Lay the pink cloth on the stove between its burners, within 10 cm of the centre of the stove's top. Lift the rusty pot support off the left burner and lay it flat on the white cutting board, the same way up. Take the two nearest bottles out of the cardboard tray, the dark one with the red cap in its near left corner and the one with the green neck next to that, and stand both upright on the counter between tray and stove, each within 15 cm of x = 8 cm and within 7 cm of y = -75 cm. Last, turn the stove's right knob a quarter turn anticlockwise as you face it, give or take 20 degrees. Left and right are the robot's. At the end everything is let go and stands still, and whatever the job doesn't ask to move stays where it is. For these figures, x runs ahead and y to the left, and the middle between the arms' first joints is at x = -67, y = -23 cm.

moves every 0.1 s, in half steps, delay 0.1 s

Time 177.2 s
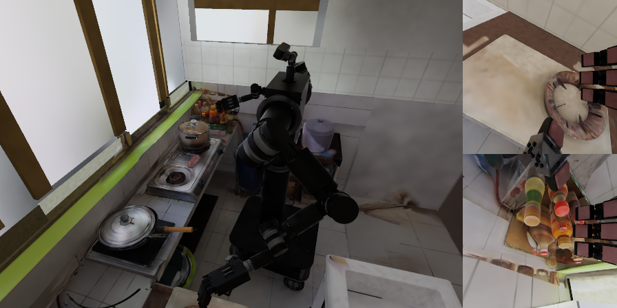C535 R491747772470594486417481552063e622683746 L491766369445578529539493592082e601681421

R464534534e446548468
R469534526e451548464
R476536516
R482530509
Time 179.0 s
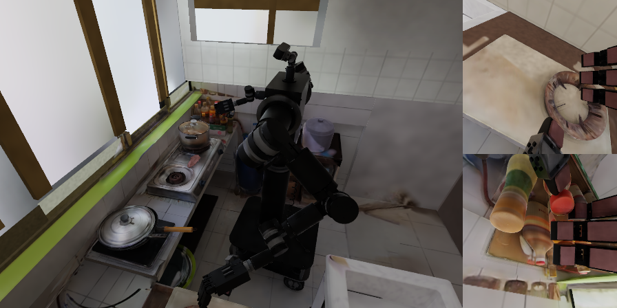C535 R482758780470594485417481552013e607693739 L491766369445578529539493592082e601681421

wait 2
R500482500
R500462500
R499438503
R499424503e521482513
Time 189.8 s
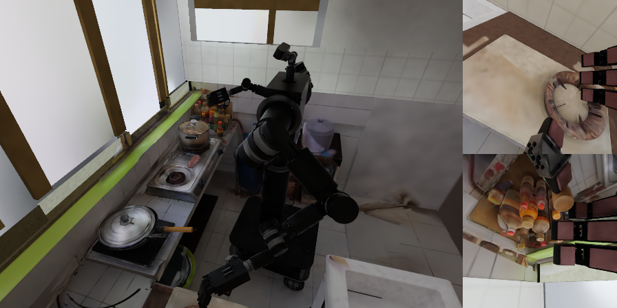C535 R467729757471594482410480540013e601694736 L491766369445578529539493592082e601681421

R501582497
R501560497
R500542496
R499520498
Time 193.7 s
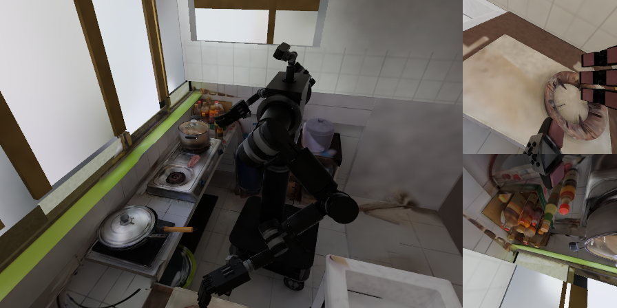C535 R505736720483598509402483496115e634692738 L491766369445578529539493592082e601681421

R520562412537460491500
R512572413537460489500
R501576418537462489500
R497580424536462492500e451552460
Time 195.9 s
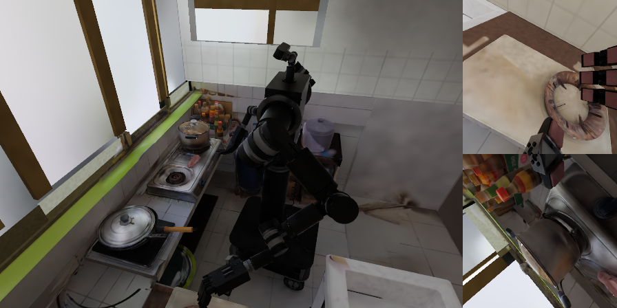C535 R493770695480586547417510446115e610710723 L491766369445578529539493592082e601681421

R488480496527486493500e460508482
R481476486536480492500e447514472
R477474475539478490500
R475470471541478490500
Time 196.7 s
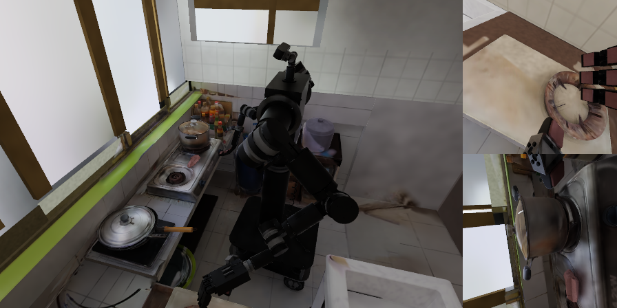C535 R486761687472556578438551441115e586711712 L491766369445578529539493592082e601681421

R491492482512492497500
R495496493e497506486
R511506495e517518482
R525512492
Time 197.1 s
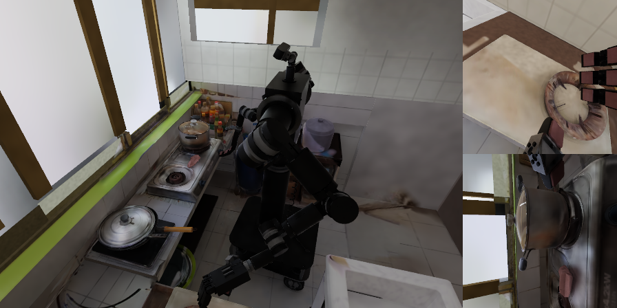C535 R485760684469550581441557442115e583713707 L491766369445578529539493592082e601681421

R543502489
R553492487
R553482487e541524479
R551476488e539524473
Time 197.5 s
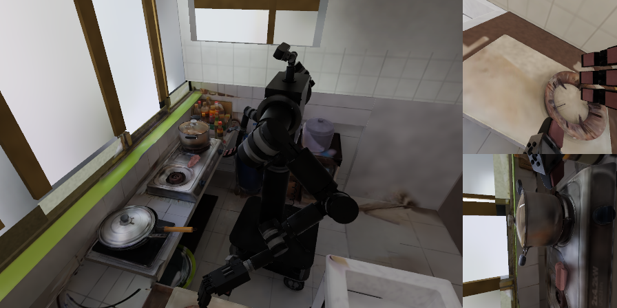C535 R494759682469550581441557442115e589716706 L491766369445578529539493592082e601681421

R530488490
R507498497
hold
hold
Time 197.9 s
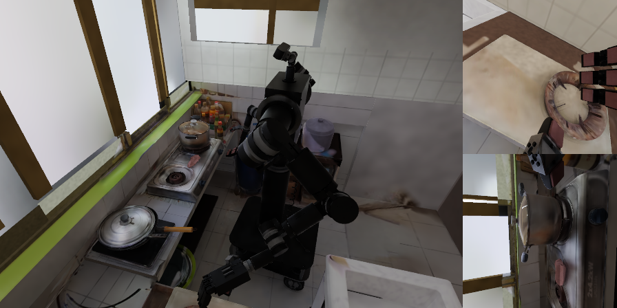C535 R499757680469550581441557442115e593719703 L491766369445578529539493592082e601681421

hold
hold
hold
hold
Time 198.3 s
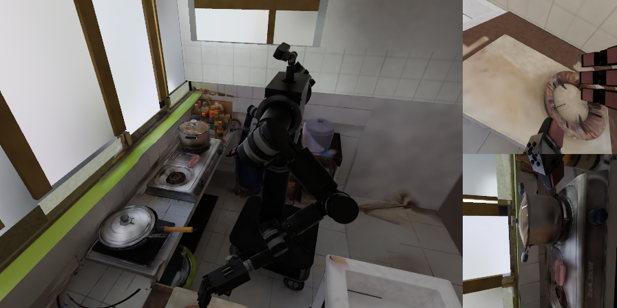C535 R499757680469550581441557442115e593719703 L491766369445578529539493592082e601681421

hold
hold
hold
hold
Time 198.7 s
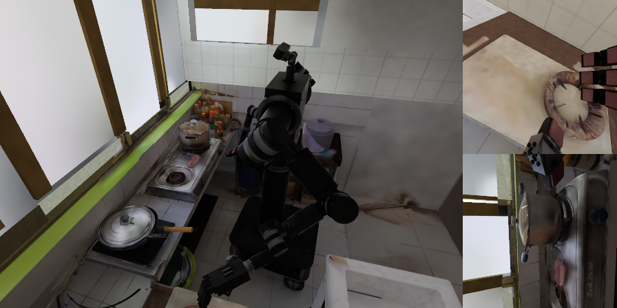C535 R499757680469550581441557442115e593719703 L491766369445578529539493592082e601681421

hold
hold
hold
hold
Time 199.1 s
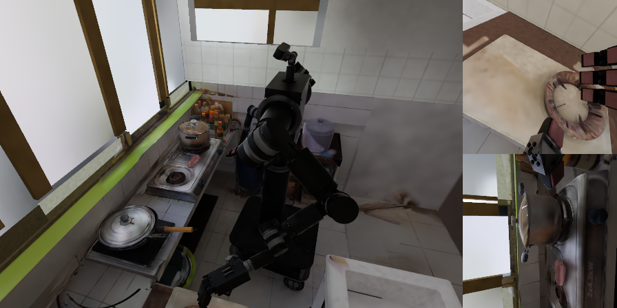C535 R499757680469550581441557442115e593719703 L491766369445578529539493592082e601681421

done
